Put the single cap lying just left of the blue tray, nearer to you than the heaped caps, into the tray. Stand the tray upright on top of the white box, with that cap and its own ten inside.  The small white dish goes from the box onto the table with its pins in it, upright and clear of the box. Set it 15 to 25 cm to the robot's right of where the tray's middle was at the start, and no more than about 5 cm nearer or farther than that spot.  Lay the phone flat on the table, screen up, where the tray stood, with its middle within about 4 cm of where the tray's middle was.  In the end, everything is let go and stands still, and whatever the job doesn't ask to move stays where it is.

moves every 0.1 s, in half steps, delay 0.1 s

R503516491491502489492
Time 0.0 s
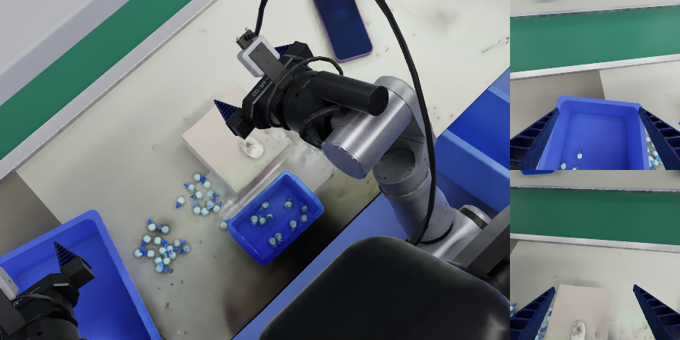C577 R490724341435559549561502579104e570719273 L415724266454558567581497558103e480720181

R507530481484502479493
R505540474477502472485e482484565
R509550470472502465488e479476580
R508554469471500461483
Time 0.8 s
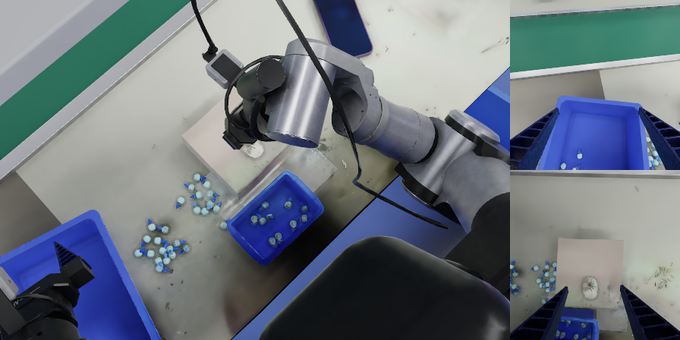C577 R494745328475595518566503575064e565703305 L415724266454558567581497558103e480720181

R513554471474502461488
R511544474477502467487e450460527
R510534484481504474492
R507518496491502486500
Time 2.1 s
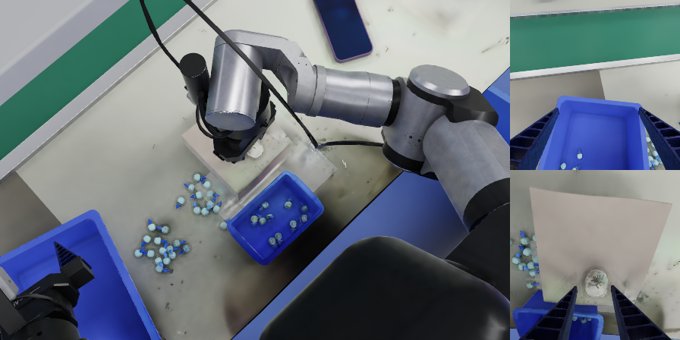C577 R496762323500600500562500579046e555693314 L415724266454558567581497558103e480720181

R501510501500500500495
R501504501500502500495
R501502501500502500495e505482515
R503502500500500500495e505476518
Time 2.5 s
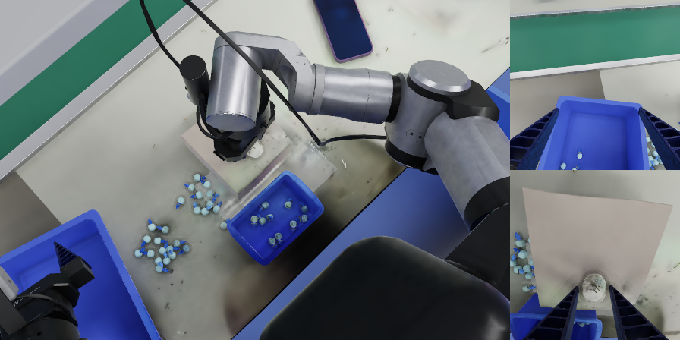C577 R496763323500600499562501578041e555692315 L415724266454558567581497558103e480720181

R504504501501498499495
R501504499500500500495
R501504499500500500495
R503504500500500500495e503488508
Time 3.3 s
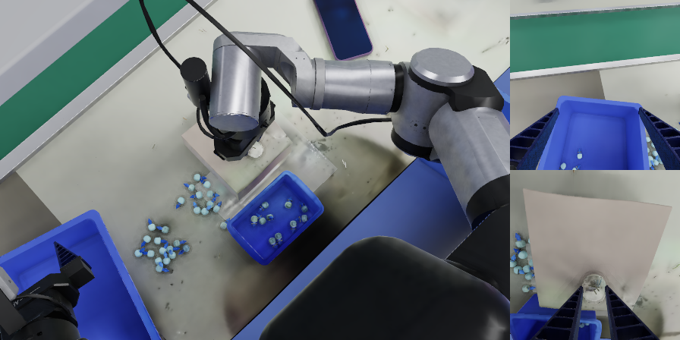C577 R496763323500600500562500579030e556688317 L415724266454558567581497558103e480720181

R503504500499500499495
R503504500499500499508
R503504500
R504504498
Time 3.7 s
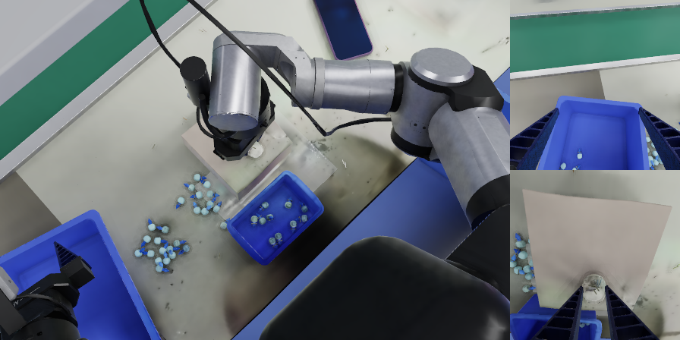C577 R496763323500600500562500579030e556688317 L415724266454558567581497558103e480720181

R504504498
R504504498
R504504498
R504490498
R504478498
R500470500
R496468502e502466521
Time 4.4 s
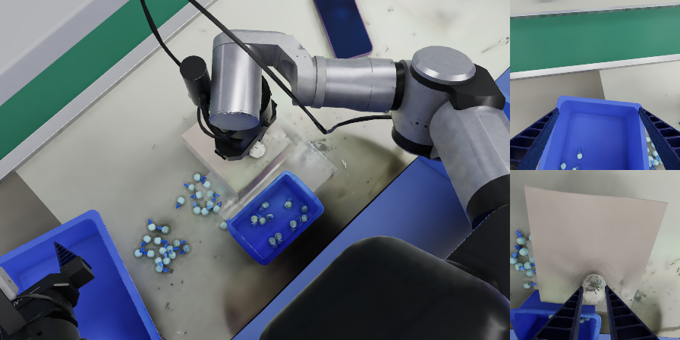C577 R497760322500600500562500579030e556687318 L415724266454558567581497558103e480720181

R499480501e502470518
R502492504
hold
hold
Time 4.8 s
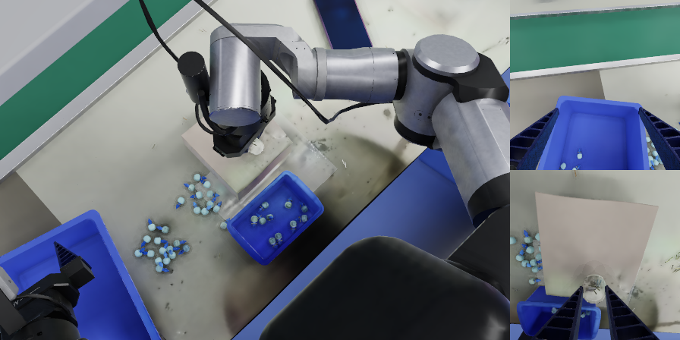C577 R496757323500600500562500579030e556684320 L415724266454558567581497558103e480720181

hold
R516500501
R527500504
R550502506
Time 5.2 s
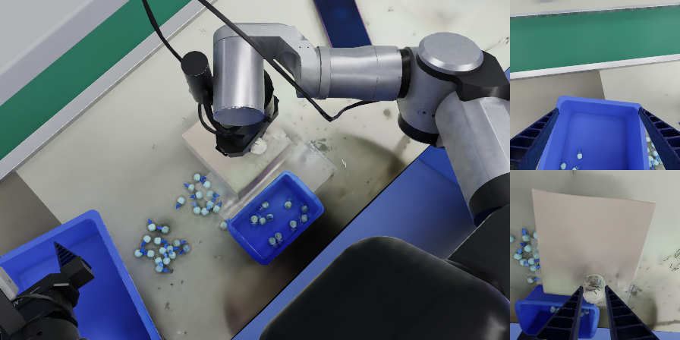C577 R499757323500600500562500579030e560683321 L415724266454558567581497558103e480720181

R564500506e565478518
R577500507e577470518
R582500509
R585502507
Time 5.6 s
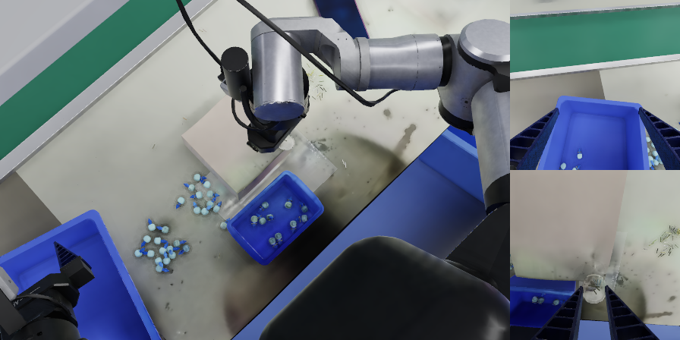C577 R514757325500600500562500578030e574679323 L415724266454558567581497558103e480720181

R582502507
R579512507
R577524507
R564540503
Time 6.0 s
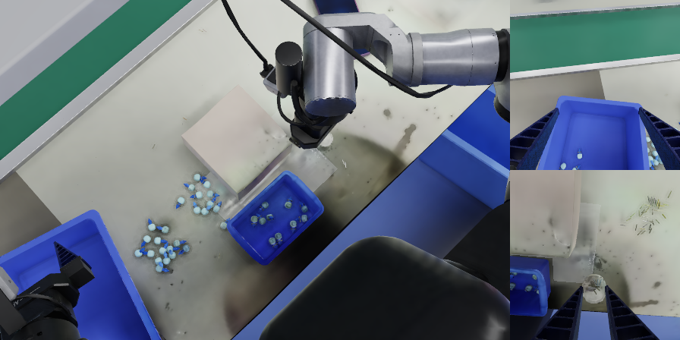C577 R531759327500600500562500579030e588676323 L415724266454558567581497558103e480720181

R554552502
R542558502
R537560502
R525550499
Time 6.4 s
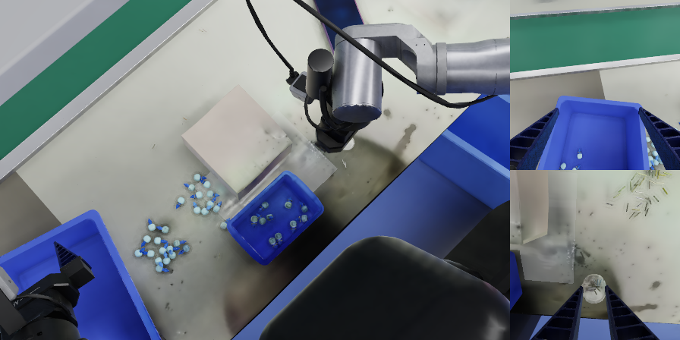C577 R539771328500600500562500579030e595677320 L415724266454558567581497558103e480720181

R520538497
R510526498
R504522498
R501514499500500500515
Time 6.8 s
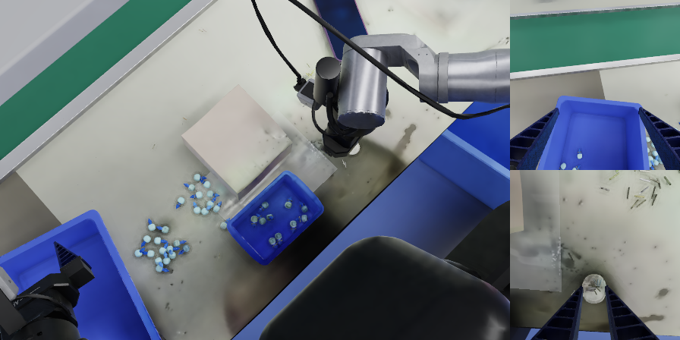C577 R541776328500600500562500579030e596679319 L415724266454558567581497558103e480720181

R503506497500500500515
R501502499500500500508
hold
hold
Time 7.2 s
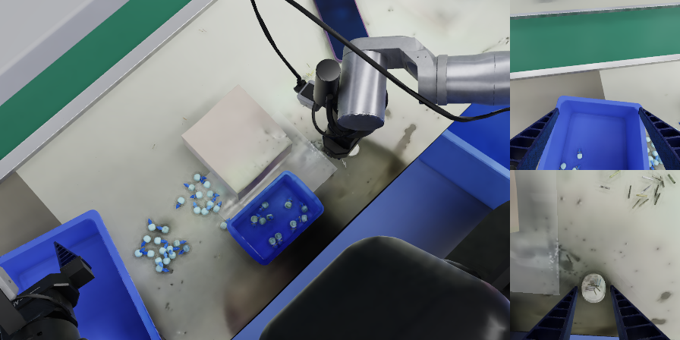C577 R542777328500600500562500579044e596679318 L415724266454558567581497558103e480720181

hold
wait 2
R496480496500506500500
R491460495500510500500
R474450486504526501500
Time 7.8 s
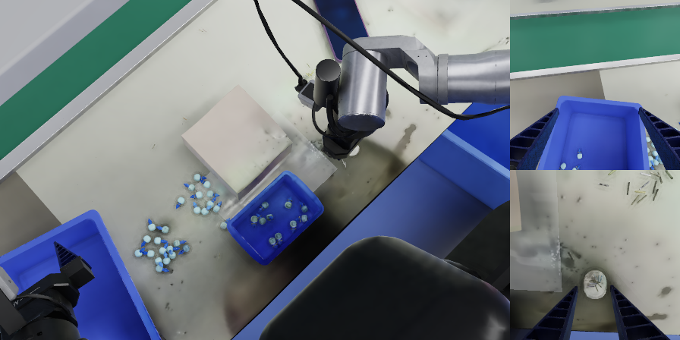C577 R541775328500600500564500577044e596679319 L415724266454558567581497558103e480720181

R463448478507544498500
R454448473506546500500
R451448476507546501500
R451458473507548501495
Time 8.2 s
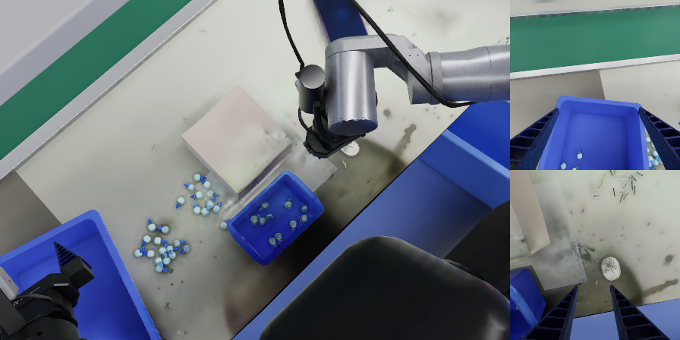C577 R535764323502600504585496552044e592679320 L415724266454558567581497558103e480720181

R447466469507548501495
R443480465507546501495
R438492463508546500500
R441500460507546498500
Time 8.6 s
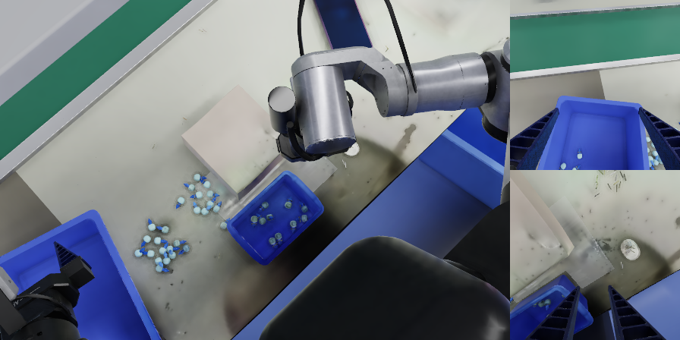C577 R524759317504600508599494516039e583684320 L415724266454558567581497558103e480720181

R440502462506548500500e429514499
R440502462506548500495e428506500
R441502463507546498495
R443502462507548498495
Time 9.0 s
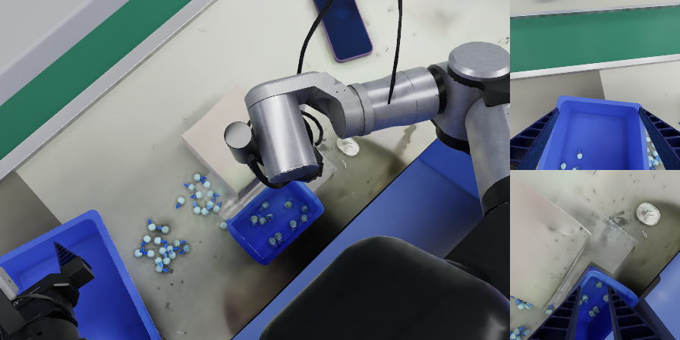C577 R509759308509599511596494474034e566689318 L415724266454558567581497558103e480720181

R440502462506550500500
R440504462506548500500e423498485
R443504462506548497500e425488486
R440502465508548497500
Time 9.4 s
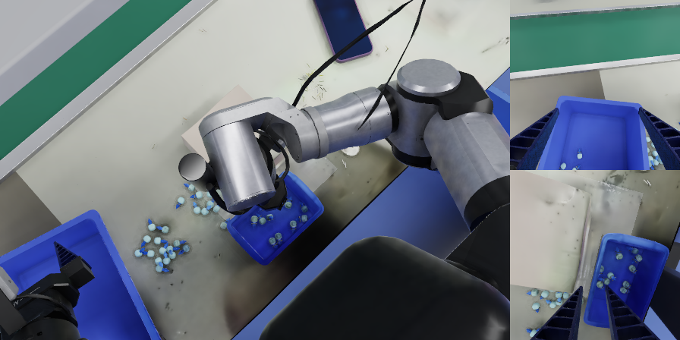C577 R497760299514598511580496439031e551692313 L415724266454558567581497558103e480720181

R441502460507548498500
R443502462507548498495
R441502463507550498495e433482469
R451502470504542498495e442474480
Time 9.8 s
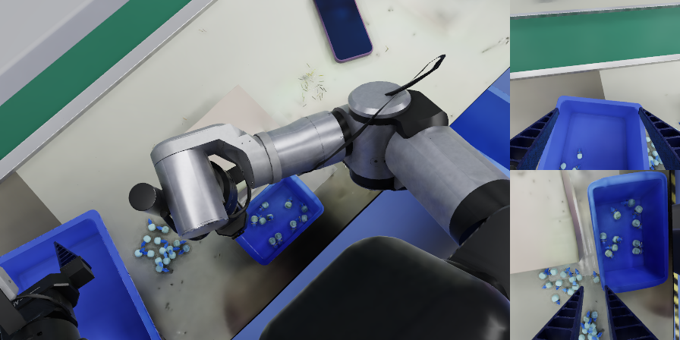C577 R486760292518598510555498417028e538692307 L415724266454558567581497558103e480720181

R461502480504530498500
R481502488503516500500
R493500496
hold
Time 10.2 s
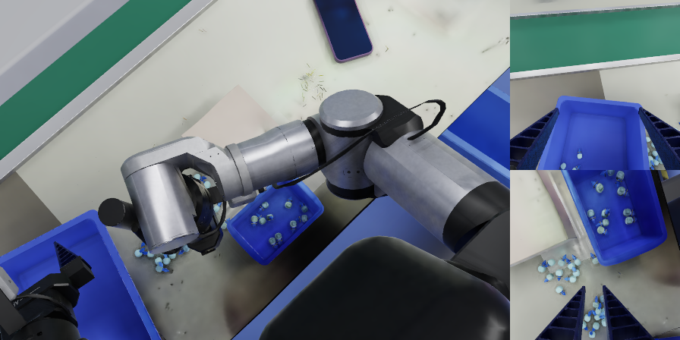C577 R480760288520598509539500408025e529689302 L415724266454558567581497558103e480720181

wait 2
R503514500505488491500
R506526497508478483500
R511540497511474480500
R514550503514472477500e457484461
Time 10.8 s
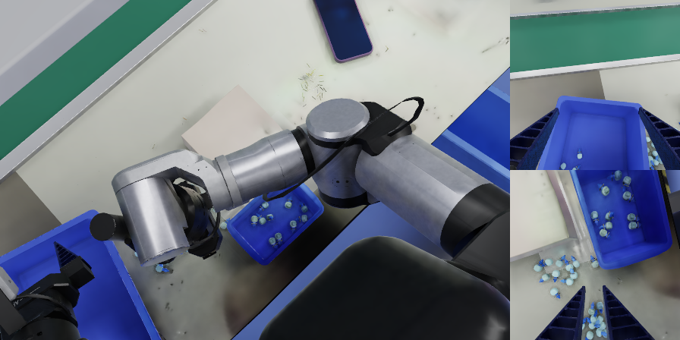C577 R480764288526595515549500413025e526688299 L415724266454558567581497558103e480720181

R520554505508482486500e477488481
R523552516506496497500
R523540514
R516528507
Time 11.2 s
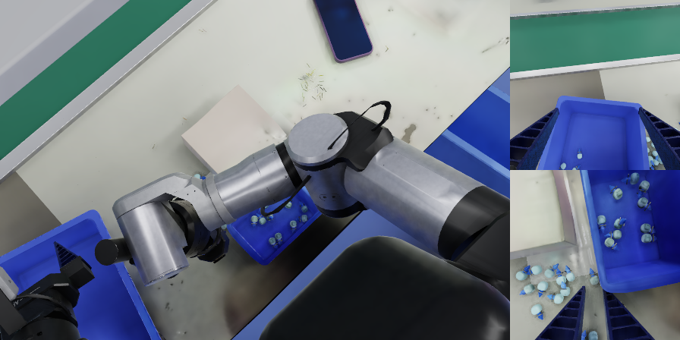C577 R484774289531592523557501418025e523688295 L415724266454558567581497558103e480720181

R506514506500500500494e496488507
R503506503499500499494e490482507
R500500506501498499488
R503502503501500499489
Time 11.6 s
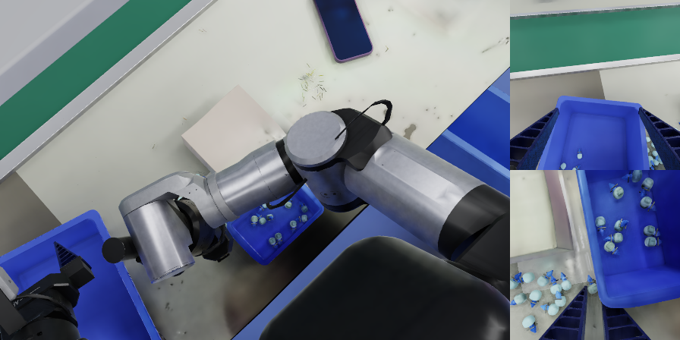C577 R485777290532592522557500418015e523687296 L415724266454558567581497558103e480720181

R501502499500500500492
R501500499500500500494
R501500499500500500495
R500500500500500500495
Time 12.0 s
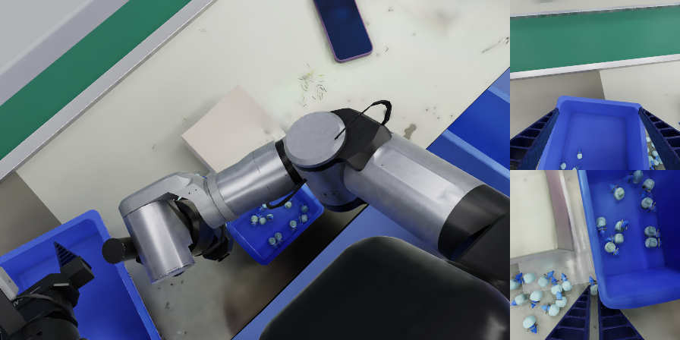C577 R485777289532592523557500418011e522687296 L415724266454558567581497558103e480720181

R501500501500500500504
R493482499
R484464496
R473440491493498510500
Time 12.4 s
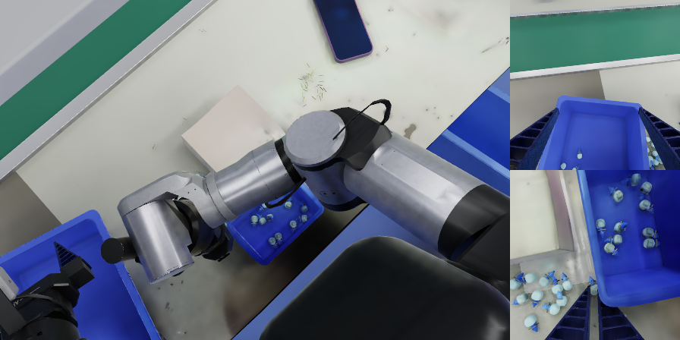C577 R484774289532592523557500418011e523685299 L415724266454558567581497558103e480720181

R469424487486496520500
R474434492485494522500e527456562
R481450491485494522500e528460555
R491472497493496513500
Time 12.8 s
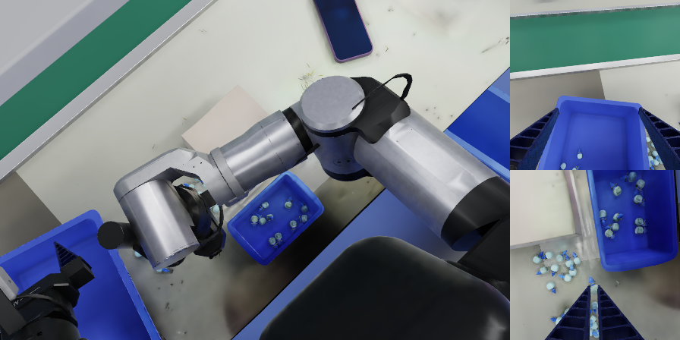C577 R480762287520597514559500419011e525680305 L415724266454558567581497558103e480720181

R497490497
R497498497
hold
hold
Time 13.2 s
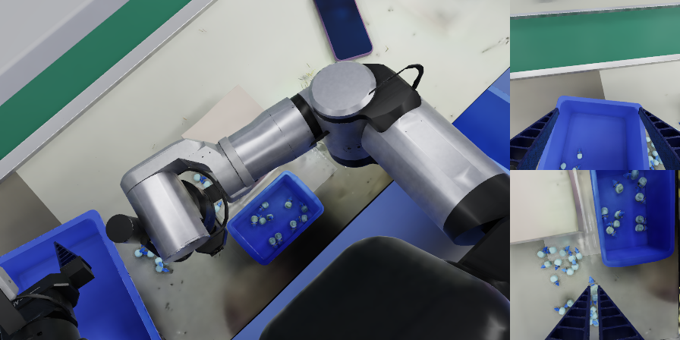C577 R479760287516598513560500420011e530677310 L415724266454558567581497558103e480720181

R514498503497498503500
R530498506496496504500
R560500513493494507500
R577498515490490513500
R595498516488488513500
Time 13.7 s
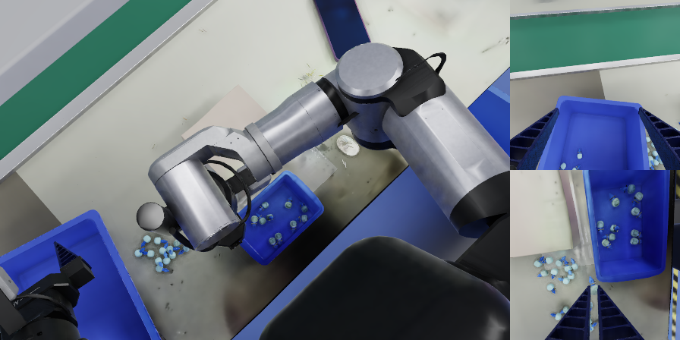C577 R490760290510599509563500422011e542677317 L415724266454558567581497558103e480720181

R602498515486488514500
R588518515488490513500
R570536508490492510500
R540554502496496504500
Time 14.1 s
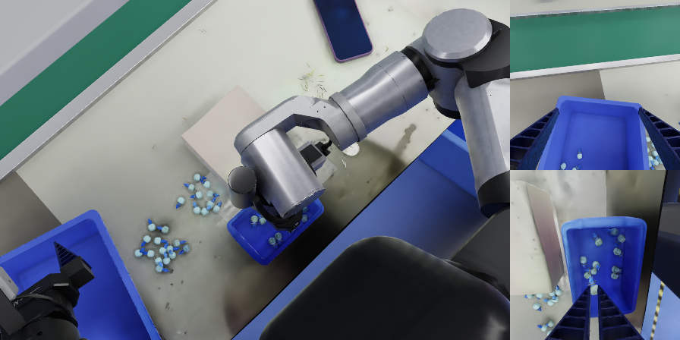C577 R507763294500600500569501427011e563677325 L415724266454558567581497558103e480720181

R516564498
R503552497
R503536500e504528487
R500518500500500500514e504520490
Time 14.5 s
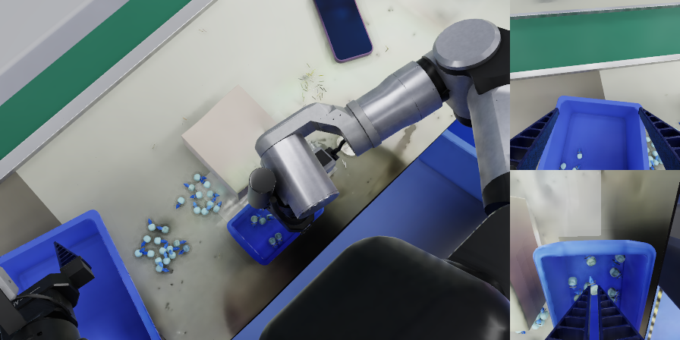C577 R509773293500600500569500428011e568680324 L415724266454558567581497558103e480720181

R501508499500502500509
R500502500500500500505
hold
hold
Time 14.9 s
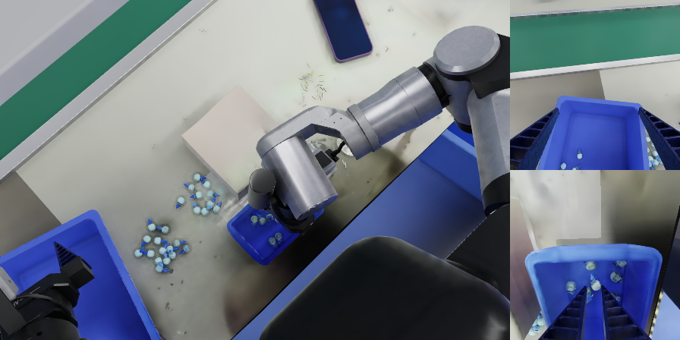C577 R509774293500600500569500428020e569682323 L415724266454558567581497558103e480720181

hold
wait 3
R500484500
R500466500
R499440501
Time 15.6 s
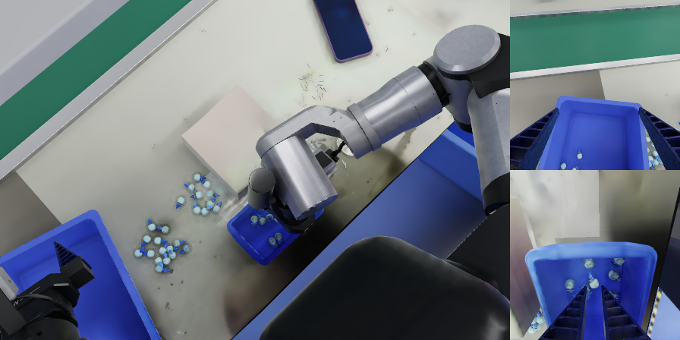C577 R509771293500600500569500428020e569680323 L415724266454558567581497558103e480720181

R500422500
R514446474501500501509
R530478448501500501509
R534496447500498500510e514524488
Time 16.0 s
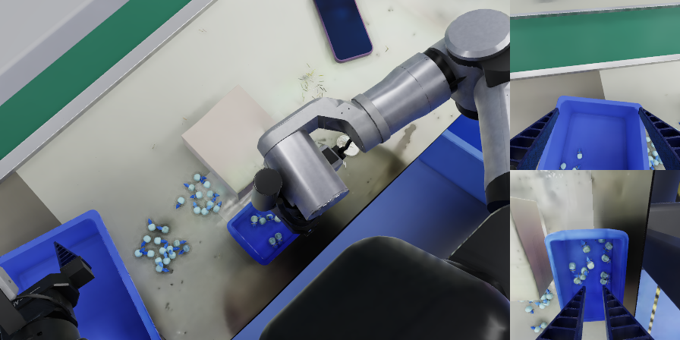C577 R511761290500600500568501427026e569677325 L415724266454558567581497558103e480720181

R525500460500498500506e511526488
R511500480
R504500493
hold
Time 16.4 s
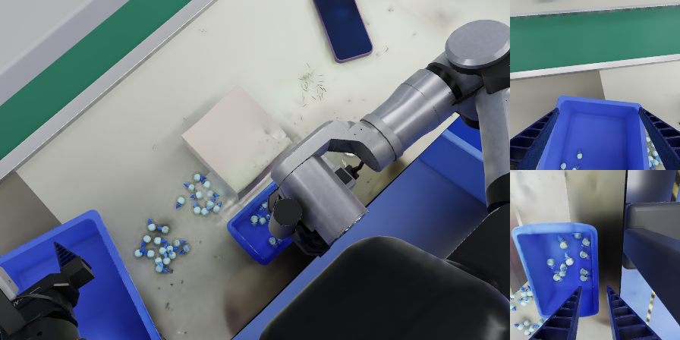C577 R515761283500600500569500428034e571681323 L415724266454558567581497558103e480720181

hold
R504522501
R507542501
R507546498
R501540499
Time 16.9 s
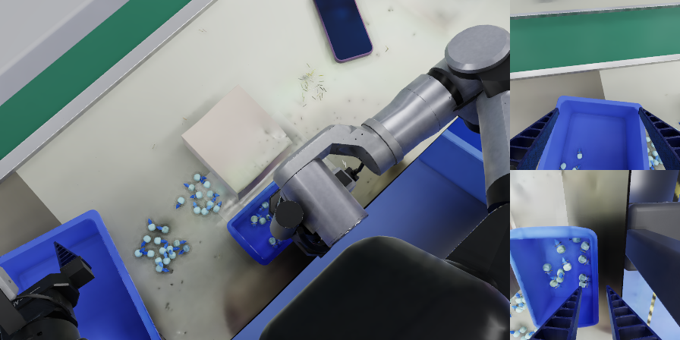C577 R516766283499600501569501428034e572682323 L415724266454558567581497558103e480720181

R500522500499498499466
R503508500500498500466
R500502500500500500481
R501502499500500500493
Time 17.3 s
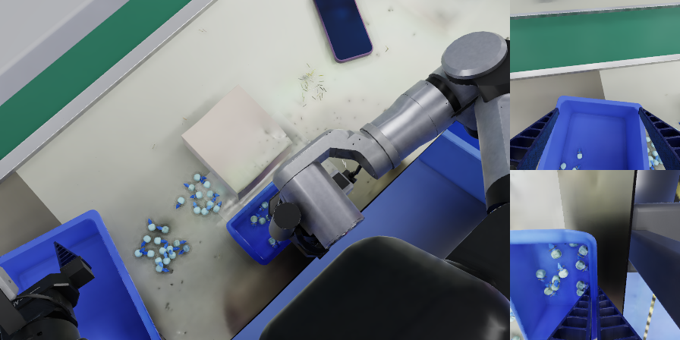C577 R516770283499600500570501428008e572684322 L415724266454558567581497558103e480720181

R503502500500500500493
R503502500500500500493
R501482499
R501462499
R499434501
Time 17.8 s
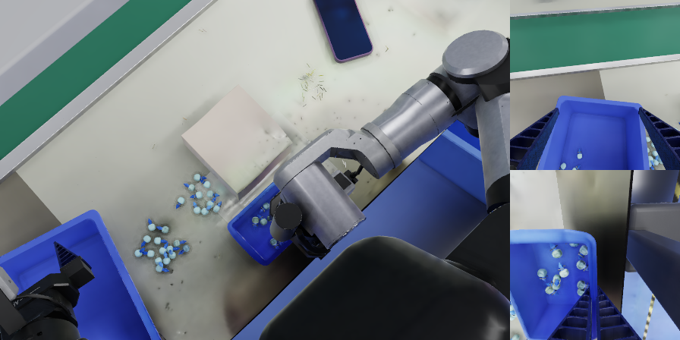C577 R517768283500600500570500428007e572683322 L415724266454558567581497558103e480720181

R496416504
R493430504
R493448504e497484506
R497472503e499496501
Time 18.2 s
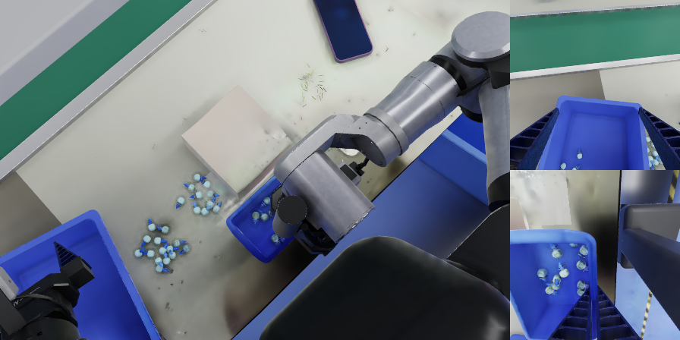C577 R517754283500600500570500428007e571677325 L415724266454558567581497558103e480720181

R496490502
hold
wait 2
R492498517
R485500530
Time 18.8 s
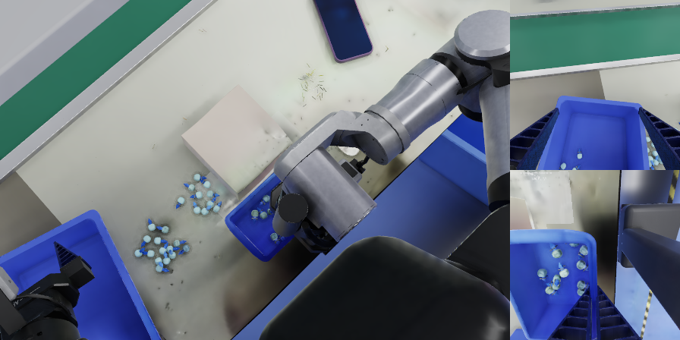C577 R516752284500600500570500429007e571676325 L415724266454558567581497558103e480720181

R472500556
R465498572
R457498586
R457500589
